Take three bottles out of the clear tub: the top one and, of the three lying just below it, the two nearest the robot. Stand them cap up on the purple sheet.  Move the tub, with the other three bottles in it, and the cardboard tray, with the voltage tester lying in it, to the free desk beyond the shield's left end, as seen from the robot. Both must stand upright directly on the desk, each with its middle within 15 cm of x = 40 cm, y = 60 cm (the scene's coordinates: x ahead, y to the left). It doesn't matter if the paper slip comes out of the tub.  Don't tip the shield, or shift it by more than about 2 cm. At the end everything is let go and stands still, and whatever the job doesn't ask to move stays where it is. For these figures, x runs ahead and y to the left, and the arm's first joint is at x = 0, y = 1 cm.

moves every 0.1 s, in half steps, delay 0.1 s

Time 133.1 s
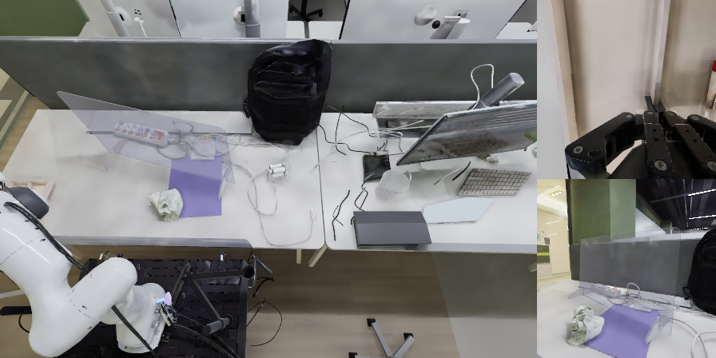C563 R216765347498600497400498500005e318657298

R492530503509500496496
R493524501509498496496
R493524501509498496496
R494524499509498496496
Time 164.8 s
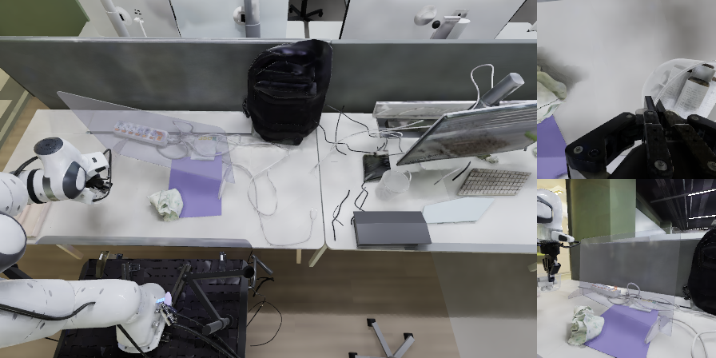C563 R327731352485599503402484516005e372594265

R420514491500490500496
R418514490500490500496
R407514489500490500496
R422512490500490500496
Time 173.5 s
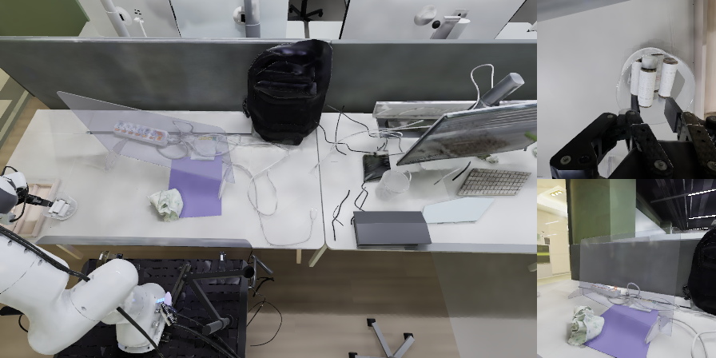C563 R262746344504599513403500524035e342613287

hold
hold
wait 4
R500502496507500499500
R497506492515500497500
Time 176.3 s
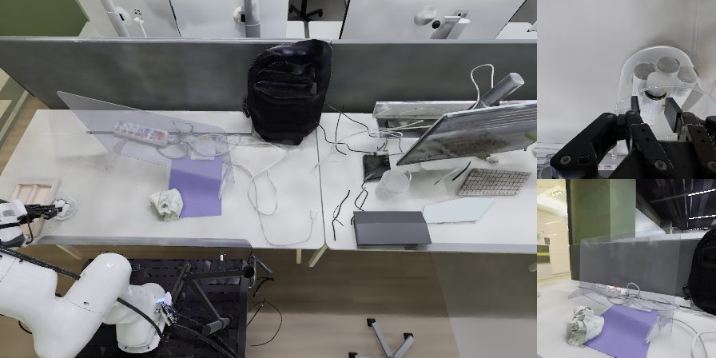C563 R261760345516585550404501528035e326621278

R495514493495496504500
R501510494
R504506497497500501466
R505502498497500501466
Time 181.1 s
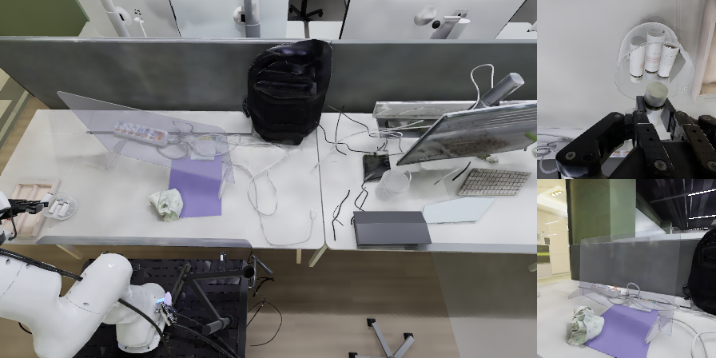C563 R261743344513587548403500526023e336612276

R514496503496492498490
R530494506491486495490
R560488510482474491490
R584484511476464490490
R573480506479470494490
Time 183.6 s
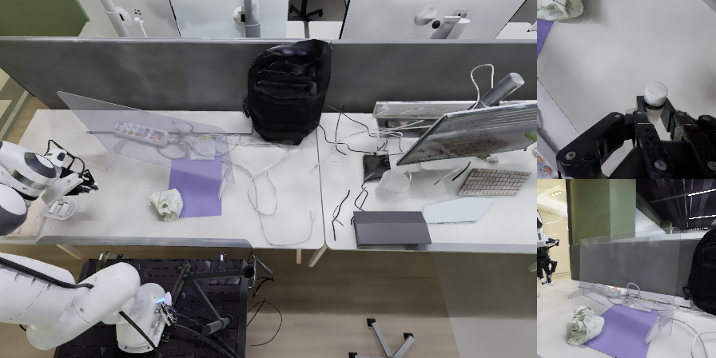C563 R316735356520598507424520438023e363599277

R568474499482472491490
R576472505480468490490
R583472509480464487490
R568474508485472490490
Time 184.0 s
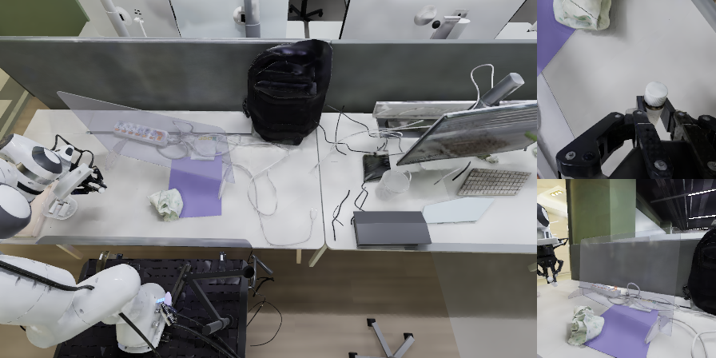C563 R326733356525597501436517425023e365599277

R577476512486470488490
R586476512485464486490
R573478510488470487490
R583476513490466484490
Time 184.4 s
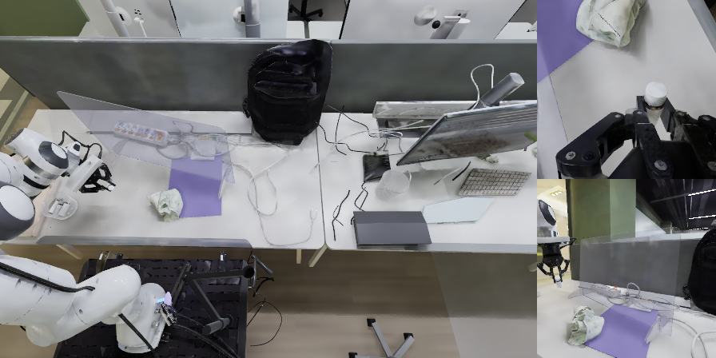C563 R336732358530595496449512415023e367599278

R591476515489462481490
R577478512493468483490
R586480512494466481490
R593482511495460479490
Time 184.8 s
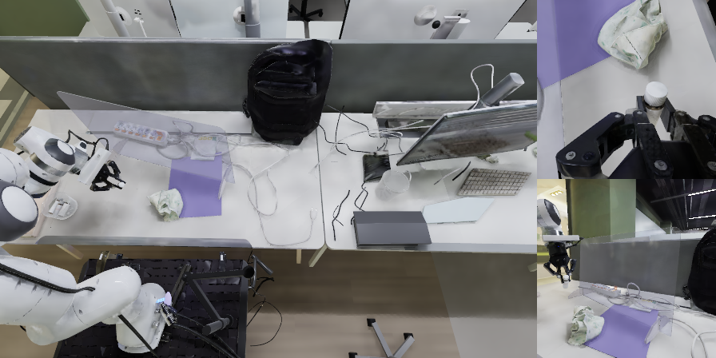C563 R346731360538592496465510407023e368599278

R578484506496468482490
R586488503496466482490
R593488502497460479490
R576486500499468484490
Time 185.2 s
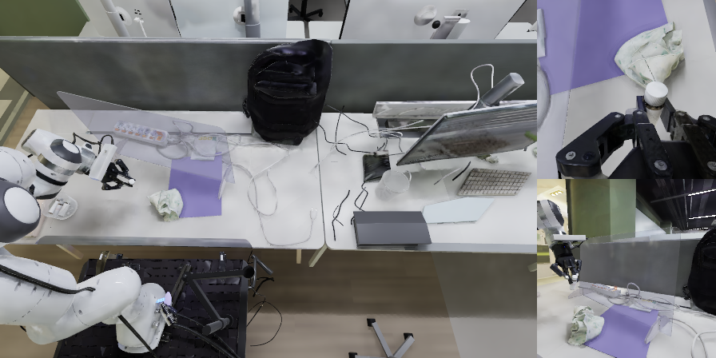C563 R357731362547588500482509402023e369598278

R581490499502464483490
R586492503502458483490
R566492502504466488490
R572498500505462487490
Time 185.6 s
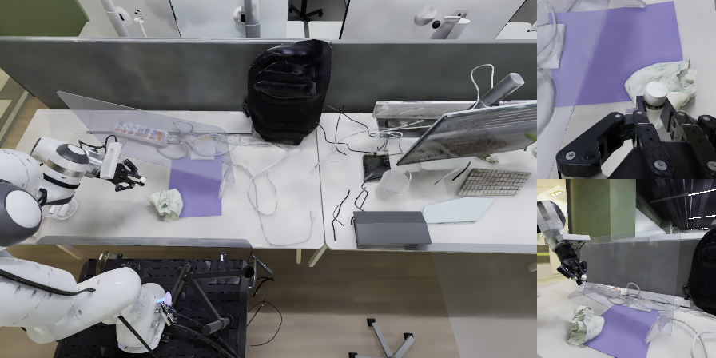C563 R369731363557582507500509400023e371598277

R576500500507458486490
R587504501509450482490
R591508497509450482490
R590510494511450483490
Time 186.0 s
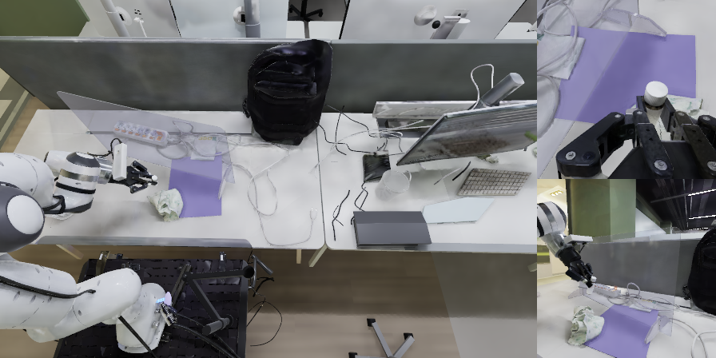C563 R381732366563575521522508403023e373597276

R585512492513450484490
R581512490512450486490
R581514487512450486490
R579514486511450488490
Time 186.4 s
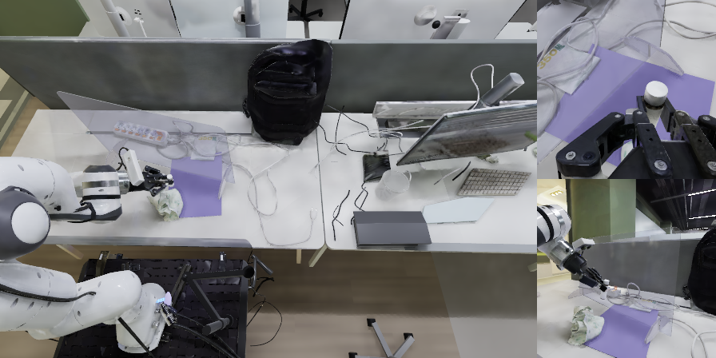C563 R396734368565564541548507412023e376597276

R575516484511452488490
R573522483509452487490
R572528483506452488490
R572544483506456488490
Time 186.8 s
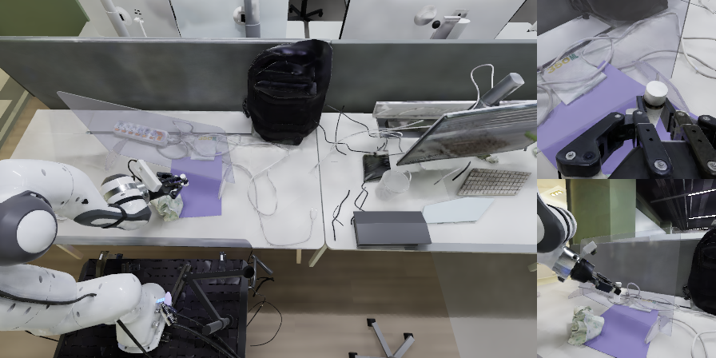C563 R410735369559553561569505428023e380597277

R570558482506460488490
R552558482505470491490
R533578479501480498490
R518592478501488503490
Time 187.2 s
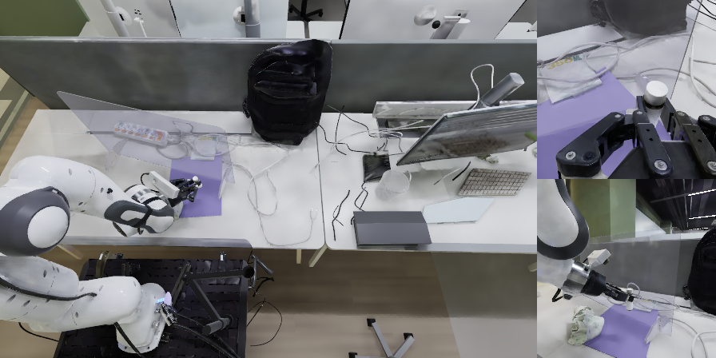C563 R421740369551545573582499443023e382600284

R511596479499492506490
R505598480498496508490
R503590486497498510490
R497580487497500510490
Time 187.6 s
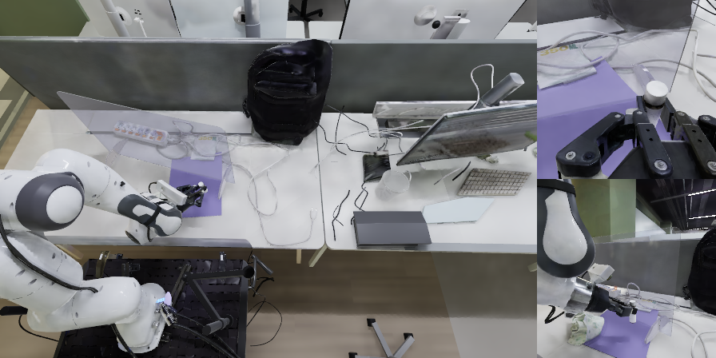C563 R425750367549544576585497447023e381606295

R492566489497500510490
R490558488497500510490
R491542487499500511490
R492538485499500511490
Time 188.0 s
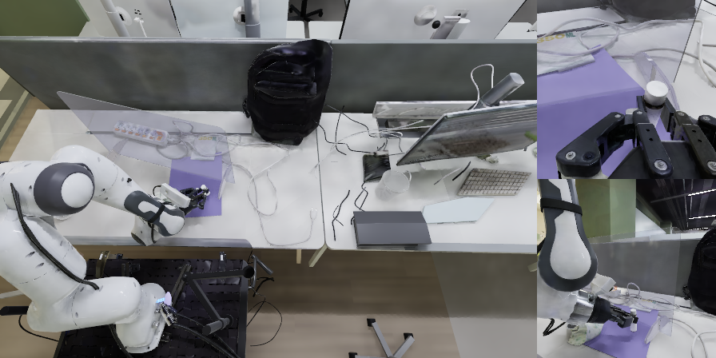C563 R425757368549544576585497447023e379612304

R492534485499500511490e495518520
R490532484499500511490e494516517
R488534483499500511490
R488534483499500511490
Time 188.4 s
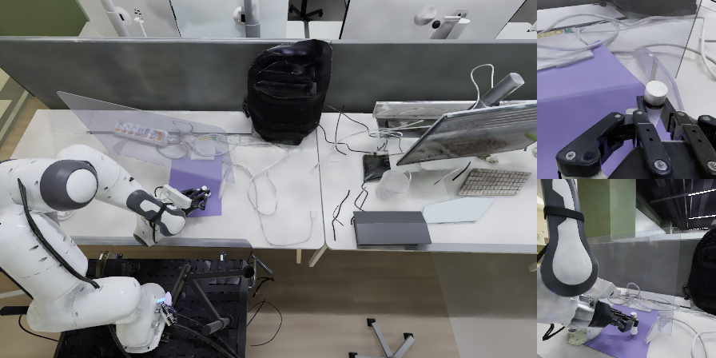C563 R425760368549544576585497447023e379615307

R491534482497502510490
R493528483497502510490
R493522483497502510490
R491516482500502509490
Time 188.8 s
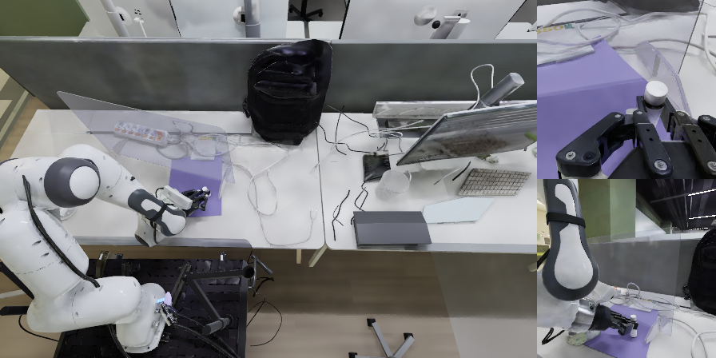C563 R425763368548544576585497448023e378617309

R492516480499502511490
R490516479497502510490
R490516479497502510490
R490516479498500508490
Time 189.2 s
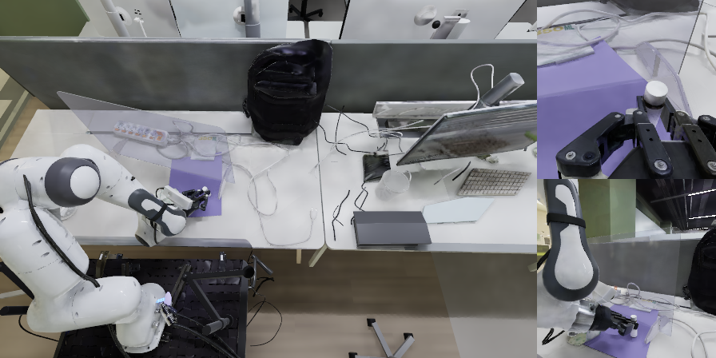C563 R425763368548544576585498447023e378617309

R489516481496500507490
R491514482495498504490
R491514482495498504490
R490514484495498504490
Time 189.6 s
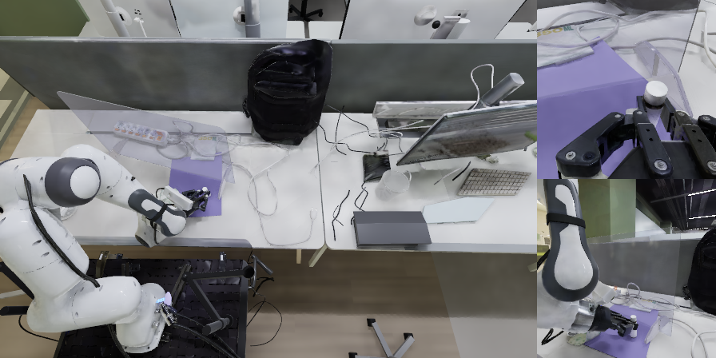C563 R425763368548544576584500446023e378617309

R496508494495498504490
R501500503494498504490
R501500503494498504524
R501500503494500504524
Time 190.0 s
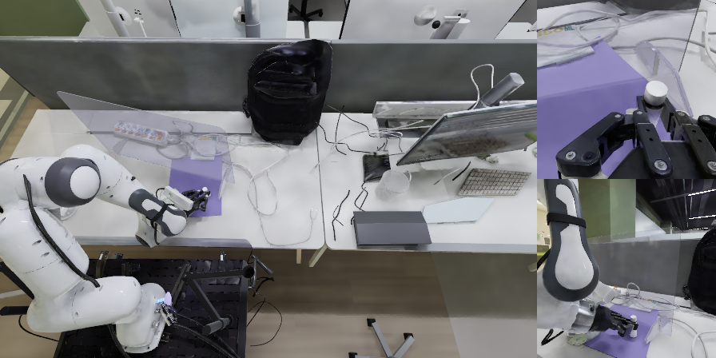C563 R425763368547544576585501447023e378617309

R501500503495500502524
R504496506497500501515
R504494506497500501506
R504494506
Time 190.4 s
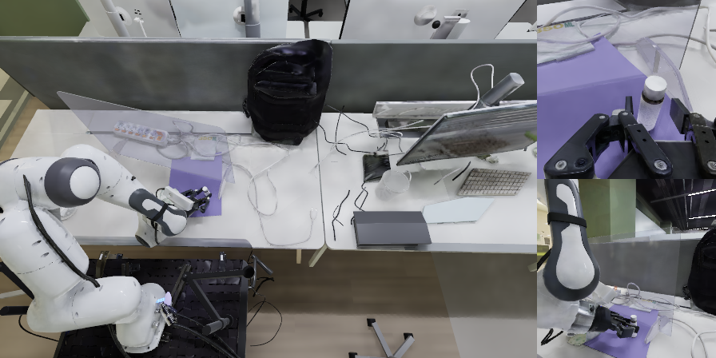C563 R425764367547545576585500447047e378617309

R505494507
R506492505
R505492503
R504492500
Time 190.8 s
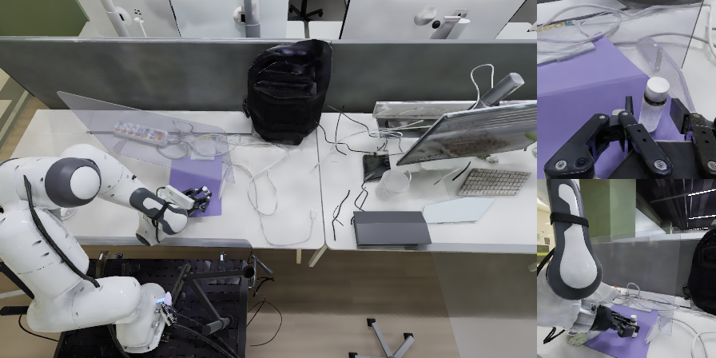C563 R425764368546546575585501447047e378617309

R501494498
R499496497
R496472494
R495450488
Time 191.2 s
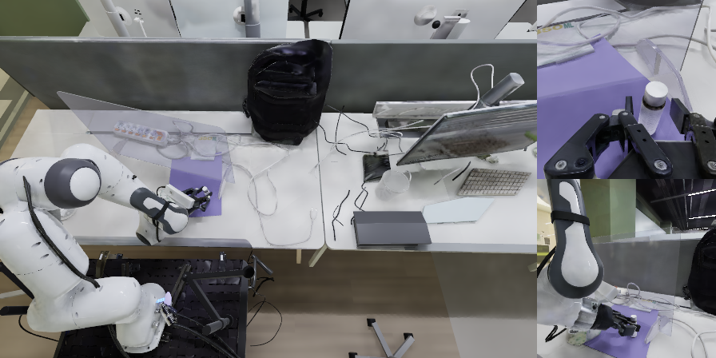C563 R425763369547547575585501447047e379615307

R484414483
R473386477499500502500
R446394479495500506500
R421410478492500507500
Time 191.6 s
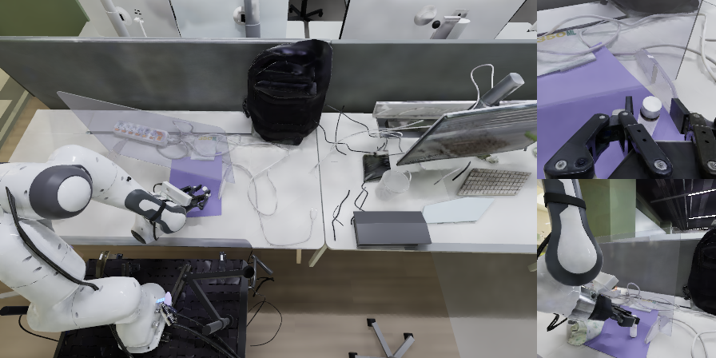C563 R424755368546548574585500447047e380609299

R404430481489500508500
R423456483493500505500
R421468487490500506500
R420476486487500507500
